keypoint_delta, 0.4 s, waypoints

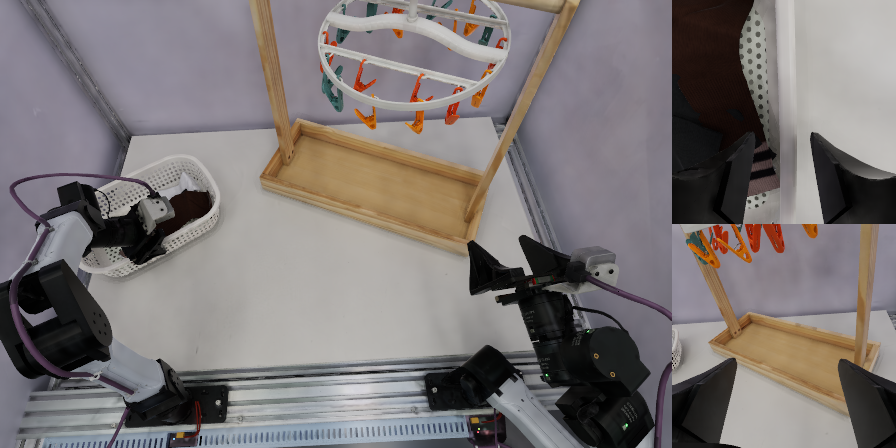R 242 538 290, -18 -18 97, 96 17 21, 86. L -424 797 447, 45 76 46, 55 17 -82, 46. Camera 888, -2 85 52, 100 2 0

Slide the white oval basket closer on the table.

R500500500 L508527507491504506494504497
